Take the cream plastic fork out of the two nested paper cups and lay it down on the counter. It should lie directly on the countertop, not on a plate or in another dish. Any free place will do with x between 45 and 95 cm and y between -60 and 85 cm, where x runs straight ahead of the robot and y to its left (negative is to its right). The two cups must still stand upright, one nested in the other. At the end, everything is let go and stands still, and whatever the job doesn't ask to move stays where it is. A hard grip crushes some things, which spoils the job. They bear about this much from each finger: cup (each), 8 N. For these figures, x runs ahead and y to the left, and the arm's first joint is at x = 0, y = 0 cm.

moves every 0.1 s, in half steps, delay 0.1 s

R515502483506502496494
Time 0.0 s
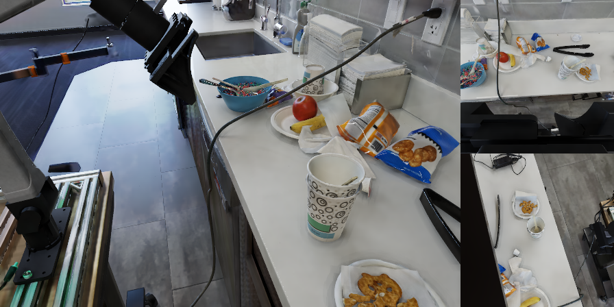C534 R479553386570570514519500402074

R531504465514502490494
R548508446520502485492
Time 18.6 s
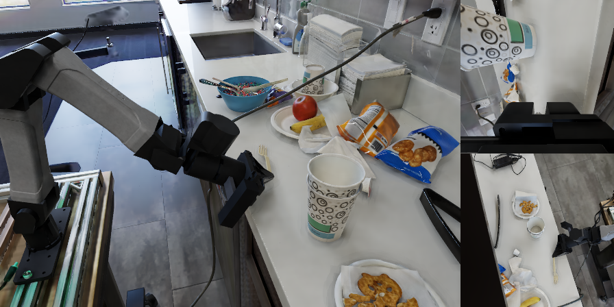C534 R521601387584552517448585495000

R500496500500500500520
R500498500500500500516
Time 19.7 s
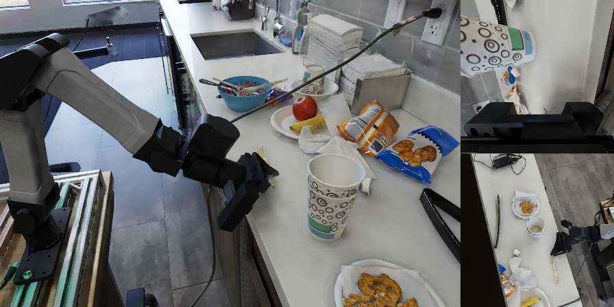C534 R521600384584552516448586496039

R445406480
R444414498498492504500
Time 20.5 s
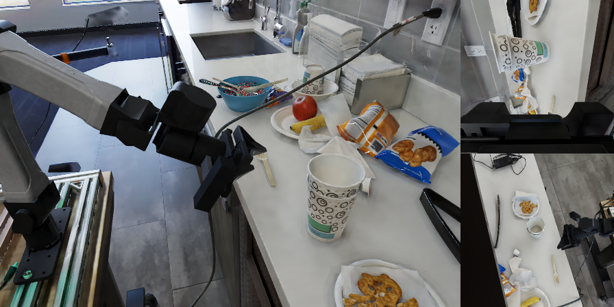C534 R512585380584551516449586496044

R494484496
R494484496
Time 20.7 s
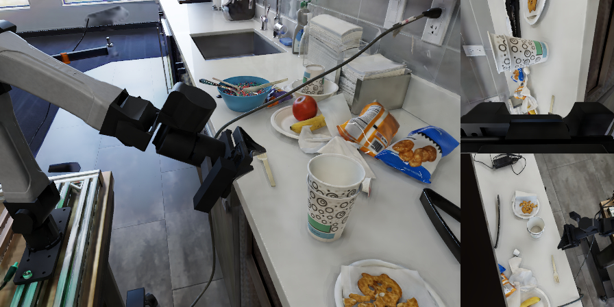C534 R512585380584552517448585496044

R496482500
R498484502
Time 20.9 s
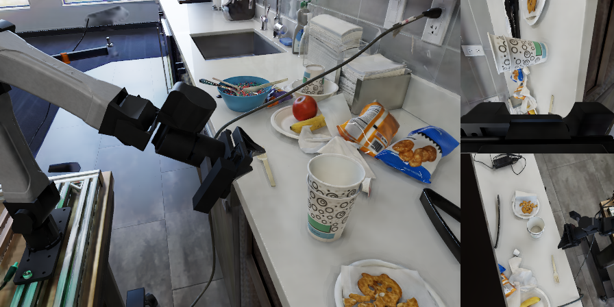C534 R512585380583552517448585495044

R500492500
hold
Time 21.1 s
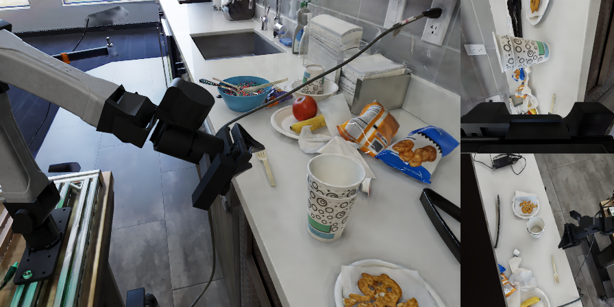C534 R512583380584551518449586495044

hold
hold
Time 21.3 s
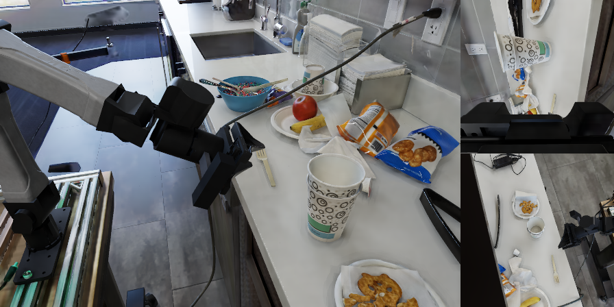C534 R511582380584551518449586495044

hold
hold
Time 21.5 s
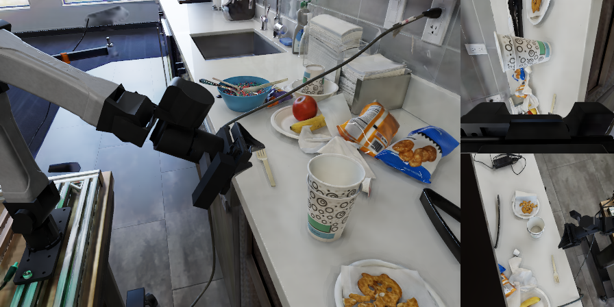C534 R511582380584551518449586495044

hold
hold
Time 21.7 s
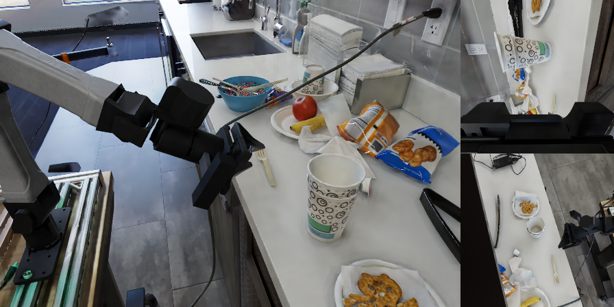C534 R512582380584551518449586495044

hold
hold
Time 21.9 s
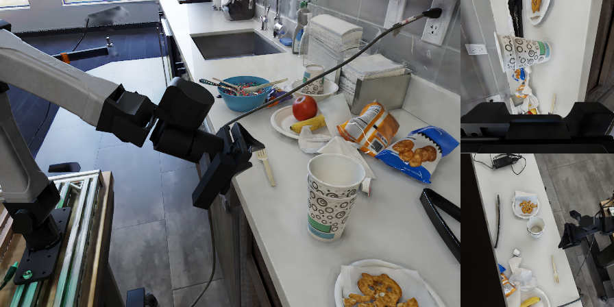C534 R512582380584551518449586495044

hold
hold
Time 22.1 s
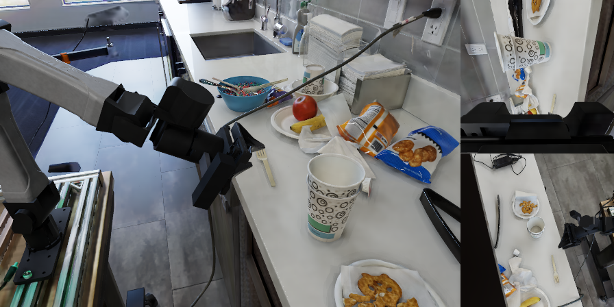C534 R512582380584551518449586495044

hold
hold
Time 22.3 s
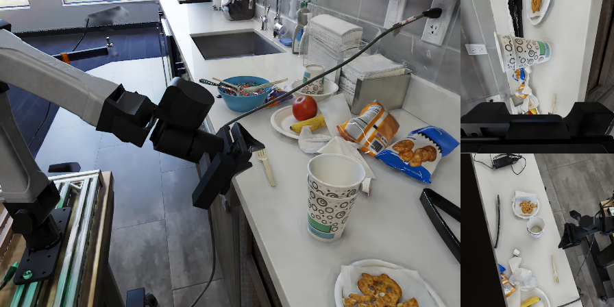C534 R512582380584551518449586495044

done
